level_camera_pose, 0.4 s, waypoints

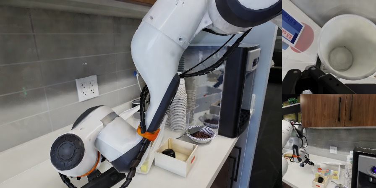R -182 430 558, -8 67 74, -85 34 -40, 78. Camera 488, -1 29 96, 100 3 0
R455608389492567574415534460078

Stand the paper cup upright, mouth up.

R455601383494569572414533460078
